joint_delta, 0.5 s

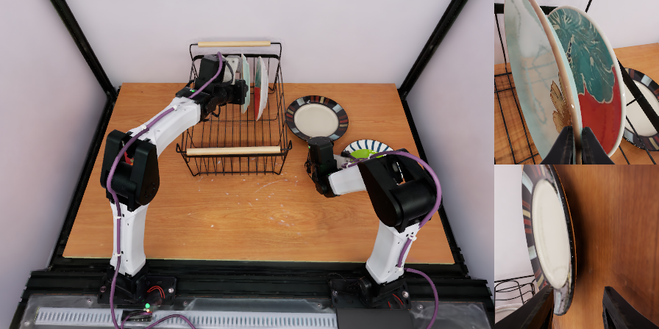R joints 21 109 42 33 25 104, 441 -211 40, 85 -12 -52, -52 5 -86, 34. L joints -23 123 104 -12 11 -14, 555 31 195, 69 -51 -51, -40 -86 31, 5. Camera -121 2 851, 52 2 -85, 2 -100 -1

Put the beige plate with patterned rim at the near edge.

R488569553548494496501 L508523467562520496495
